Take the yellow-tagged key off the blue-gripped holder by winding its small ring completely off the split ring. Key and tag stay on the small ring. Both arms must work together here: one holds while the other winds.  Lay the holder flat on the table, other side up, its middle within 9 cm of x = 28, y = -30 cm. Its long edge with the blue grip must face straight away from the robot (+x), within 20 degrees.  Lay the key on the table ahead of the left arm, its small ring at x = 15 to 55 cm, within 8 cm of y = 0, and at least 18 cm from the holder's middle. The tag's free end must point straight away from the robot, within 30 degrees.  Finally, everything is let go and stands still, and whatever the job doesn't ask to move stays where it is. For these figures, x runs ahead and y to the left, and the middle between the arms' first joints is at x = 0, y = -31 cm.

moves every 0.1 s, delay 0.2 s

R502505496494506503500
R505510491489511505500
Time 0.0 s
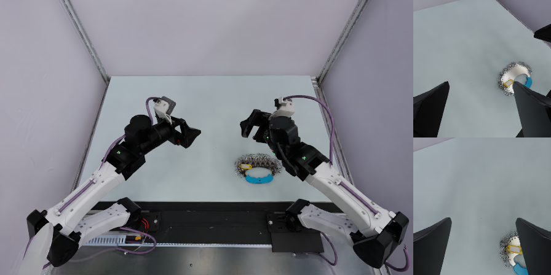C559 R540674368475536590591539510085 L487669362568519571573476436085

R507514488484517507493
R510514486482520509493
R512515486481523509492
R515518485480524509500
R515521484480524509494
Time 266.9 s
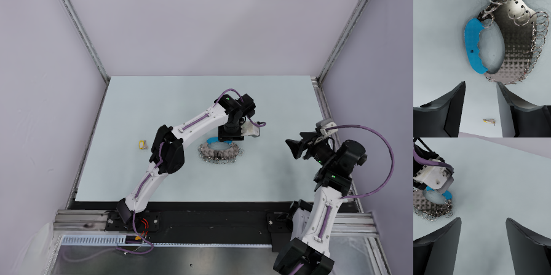C559 R577684360450516585586501550059 L517713381510598519495520402041

L485497498500500507500
L490493503503501505500
L492490504504501503500
L494490505504501502500
L497491505504501501500
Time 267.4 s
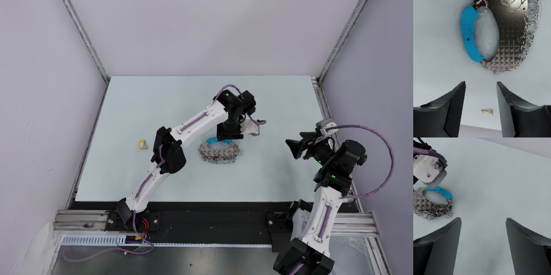C559 R577684360450516585586501550059 L514710378505599516495516401041

L499491504503501500500
L500492504503501500500
L501493503
L501496502
hold
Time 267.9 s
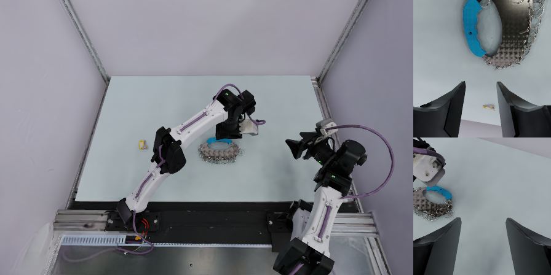C559 R577684360450516585586501550059 L513709379503598519494519402041

hold
hold
hold
hold
hold
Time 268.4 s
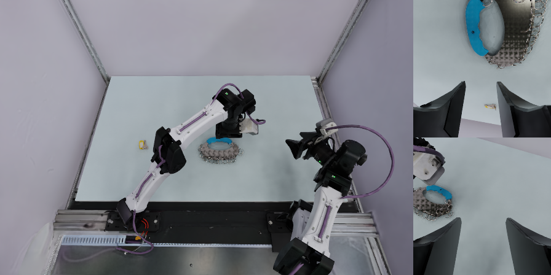C559 R577684360450516585586501550059 L513708379503598519493520402041

hold
hold
hold
hold
hold
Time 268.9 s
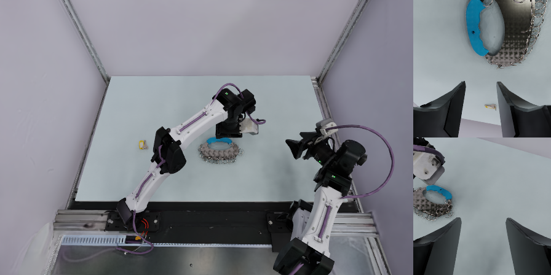C559 R577684360450516585586501550059 L513708379503598520493520402041

hold
hold
hold
hold
hold
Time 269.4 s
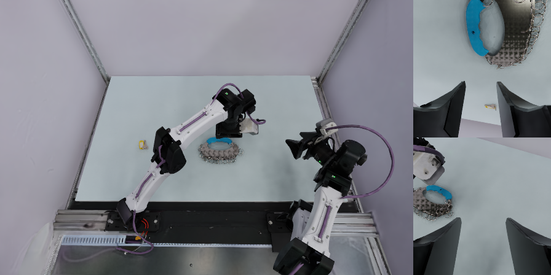C559 R577684360450516585586501550059 L513708379503598520493520402041

done
